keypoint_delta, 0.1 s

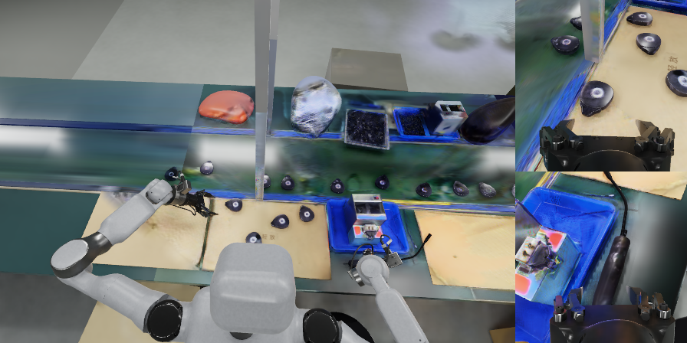R 465 1156 341, 37 86 35, 39 20 -90, 63. L -196 1164 598, 64 75 18, 27 -1 -96, 88. Camera 1243, 0 83 56, 100 0 0

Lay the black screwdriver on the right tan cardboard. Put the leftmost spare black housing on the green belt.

R506508506517502494486509477 L536511537485506480508505485
